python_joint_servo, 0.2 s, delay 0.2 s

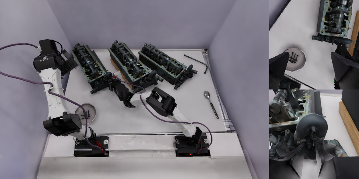R joints 58 142 90 51 27 10, 404 214 87, 85 52 -3, 51 -84 -17, 22. L joints 17 85 106 -73 -5 -25, 318 404 311, 55 26 -80, 63 -75 19, 86. Camera -169 40 963, 49 0 -87, -1 -100 -1
right.servo_j([1.015, 2.474, 1.566, 0.885, 0.464, 0.167])
right.gripper.move(0.022)
left.servo_j([0.298, 1.491, 1.844, -1.273, -0.080, -0.428])
left.gripper.move(0.086)

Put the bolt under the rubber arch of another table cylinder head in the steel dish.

right.servo_j([1.016, 2.483, 1.566, 0.880, 0.452, 0.165])
